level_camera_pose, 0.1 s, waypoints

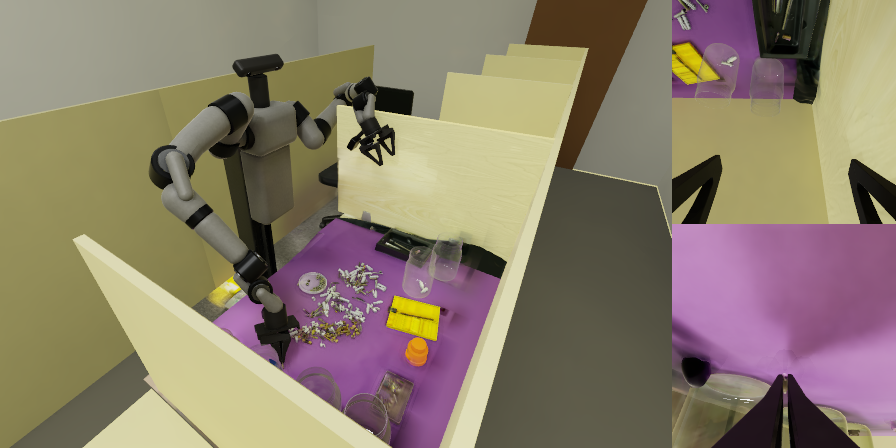R -137 739 485, 11 89 -44, 92 8 38, 3. L 165 426 1013, 49 82 -29, 54 -3 84, 89. Camera 769, 0 56 83, 100 0 0
R466685371511589456592508538003 L541606503549582471554497584089

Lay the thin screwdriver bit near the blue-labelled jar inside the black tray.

R465679371510589455593508537000
